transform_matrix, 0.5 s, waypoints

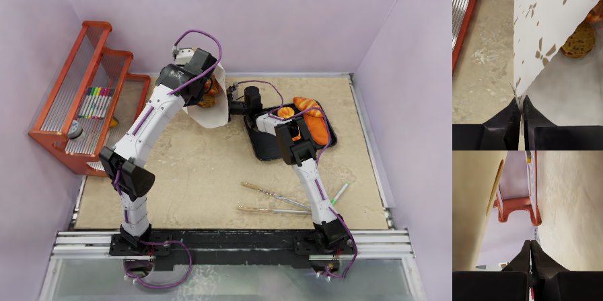R 496 90 69, 16 98 -12, -7 -11 -99, 0. L 401 151 279, 64 28 -71, 30 -95 -11, 4. Camera -155 24 977, 47 -1 -88, -1 -100 0
right matrix: 0.984 -0.070 0.161 0.496 -0.168 -0.106 0.980 0.090 -0.052 -0.992 -0.116 0.069; gripper: 0.000
left matrix: 0.708 0.300 0.639 0.401 0.144 -0.948 0.284 0.151 0.691 -0.109 -0.714 0.279; gripper: 0.004

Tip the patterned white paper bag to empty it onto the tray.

right matrix: 0.981 -0.037 0.189 0.497 -0.191 -0.067 0.979 0.060 -0.023 -0.997 -0.072 0.099
left matrix: 0.673 0.271 0.688 0.396 0.112 -0.957 0.267 0.128 0.731 -0.102 -0.674 0.284; gripper: 0.000
